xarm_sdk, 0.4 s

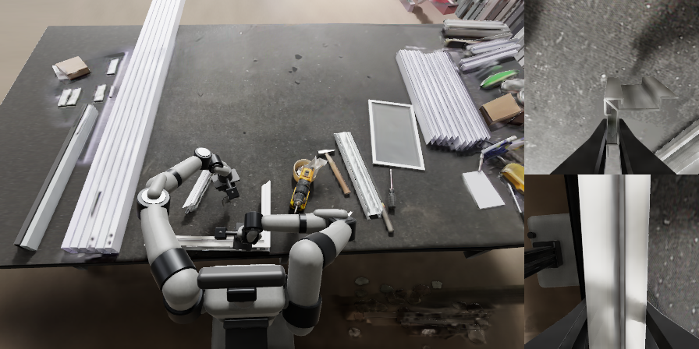R 241 34 55, 2 26 -97, 100 -6 1, 37. L 453 77 102, -16 -6 -99, -36 93 1, 9. Camera -131 -32 1194, 52 -3 -85, -4 -100 1
right.set_servo_cartesian([240.8, 34.4, 54.9, 179.4, -14.9, 86.8])
right.set_gripper_position(347)
left.set_servo_cartesian([452.5, 77.1, 102.0, 179.7, -9.8, -158.9])
left.set_gripper_position(89)

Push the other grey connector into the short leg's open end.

right.set_servo_cartesian([240.8, 34.3, 54.9, 179.3, -14.8, 86.8])
right.set_gripper_position(0)
left.set_servo_cartesian([478.8, 49.4, 142.1, 181.4, -9.0, -147.3])
left.set_gripper_position(0)
